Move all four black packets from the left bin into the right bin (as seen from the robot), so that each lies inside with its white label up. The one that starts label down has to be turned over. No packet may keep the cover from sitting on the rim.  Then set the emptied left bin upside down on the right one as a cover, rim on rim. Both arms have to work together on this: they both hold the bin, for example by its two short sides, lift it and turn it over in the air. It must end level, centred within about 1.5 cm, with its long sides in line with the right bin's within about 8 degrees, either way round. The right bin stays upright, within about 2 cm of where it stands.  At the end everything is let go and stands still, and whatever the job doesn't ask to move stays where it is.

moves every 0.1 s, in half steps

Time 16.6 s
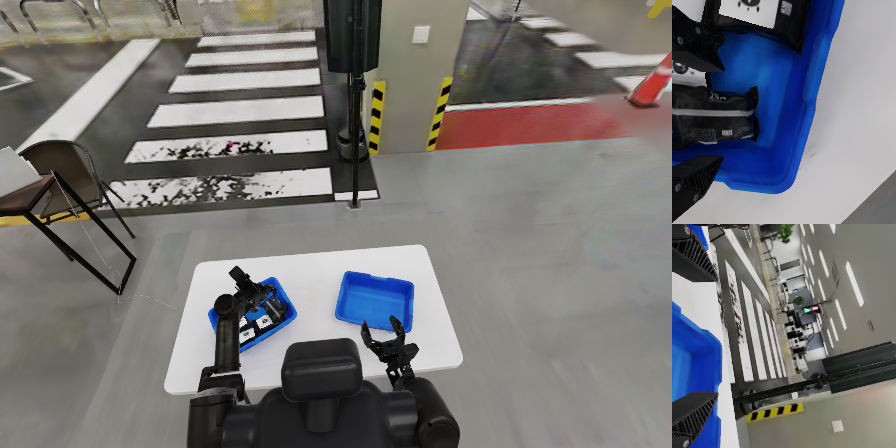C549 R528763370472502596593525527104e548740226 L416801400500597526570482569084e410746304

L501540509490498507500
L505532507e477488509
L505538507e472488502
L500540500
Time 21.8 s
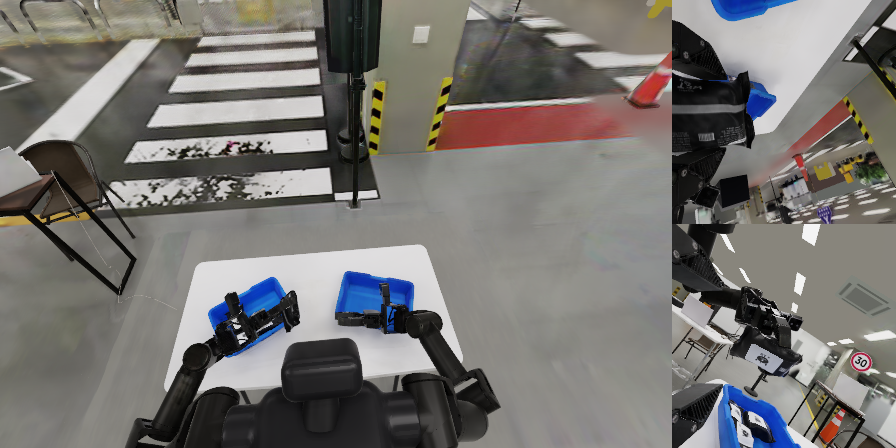C549 R487754360401486493485583554092e584742292 L454754375567537564553415494070e380738259

R464494498485466513500 L536468468524514481490
R478498500492482506500 L521484481513508491490
R480498502495484506500 L517486483512506492490
R478500496491480508500 L522476480516508489490
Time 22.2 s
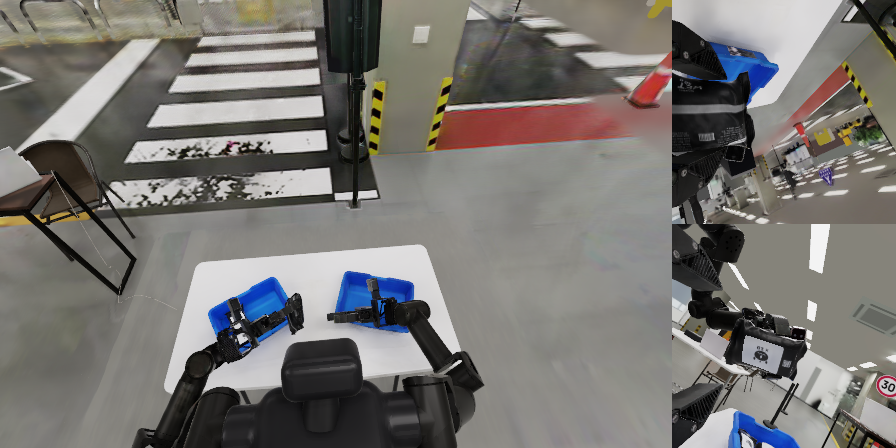C549 R482753359405478478470585544092e578742304 L459749371575522563544413479070e383739255

R474496498491480508500 L524482479514508488490
R488500501495488503500 L512490489508504494490
R488500501497490502500 L510492490507504495490
R489500498495490503500 L514488488508506494490
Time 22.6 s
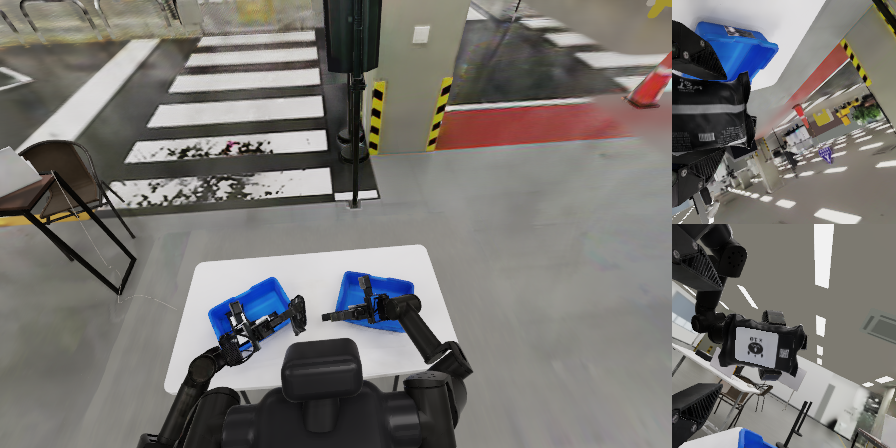C549 R479752358408473470463585537092e572741311 L462746368578514561538412471070e385740253

R486500497495490503500 L514492488505506494490
R492500498497492502500 L512494489504504495490
R490498500497492502500 L510496490505502497490
R490500500495490503500 L510492490507504495490
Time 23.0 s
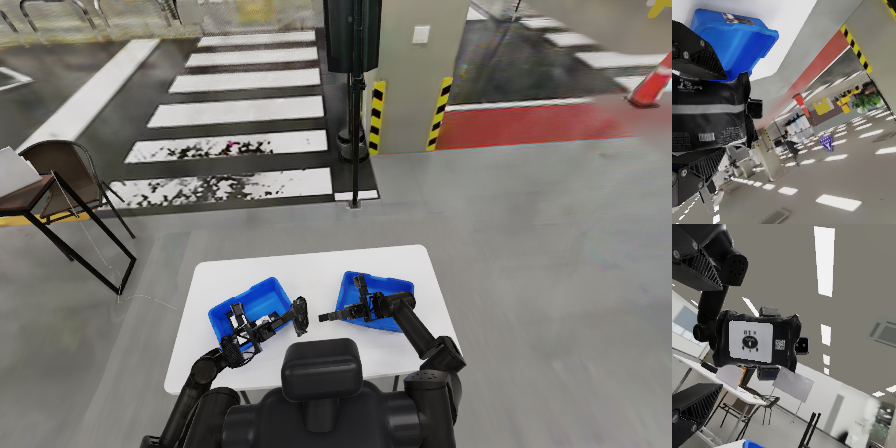C549 R477752358411470465458585532092e569741315 L464744366580508559534412466070e386741252

R490500500495490503500 L510492490505504494490
R493502500 L508496494
L505500497
hold
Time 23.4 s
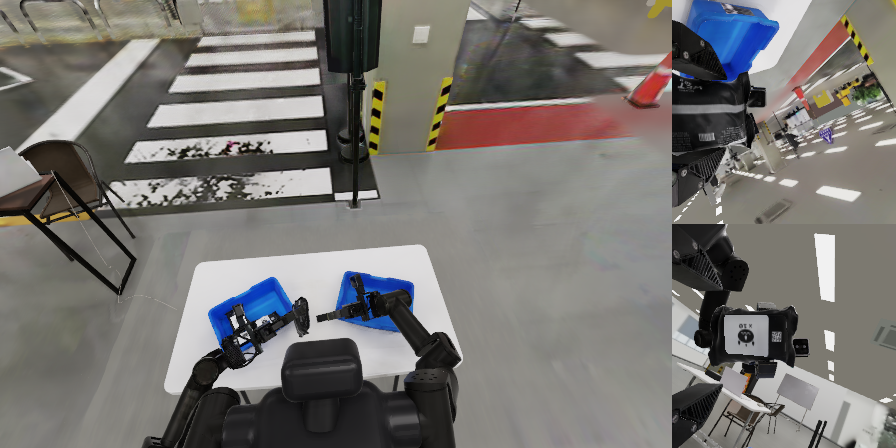C549 R476752358413468463456585529092e566740317 L466743365581505558532412464070e386742251

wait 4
R480490489495494511500
R459480480489488522500
R452478477491492516500
R461484483
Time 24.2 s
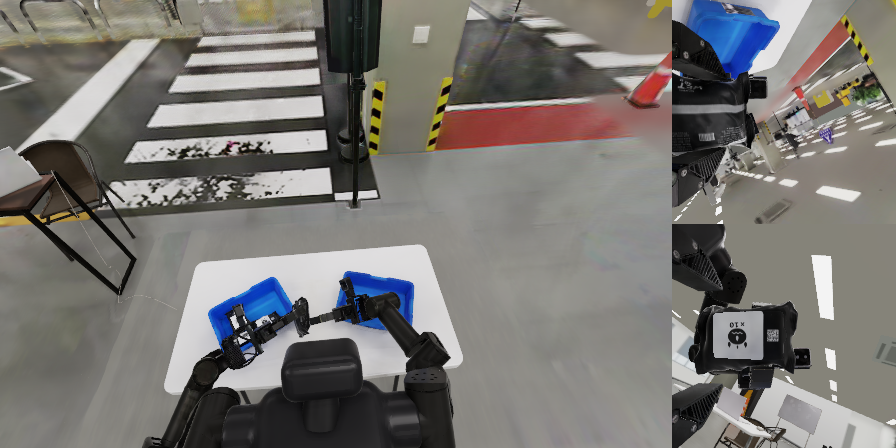C549 R469749354418459460447582523092e559742318 L466743365581505558532412464070e387742251

R474482487
R476482487
R482486491498500504500e501498502
R484488491e502496503
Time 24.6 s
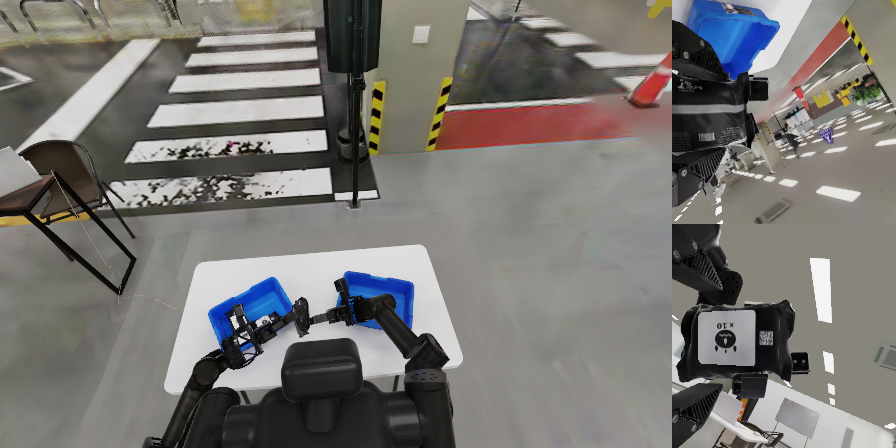C549 R464745352419457460446581522092e559743317 L466743365581505558532412464070e387742251

R488496494
R489492495
R488490494
R490490492
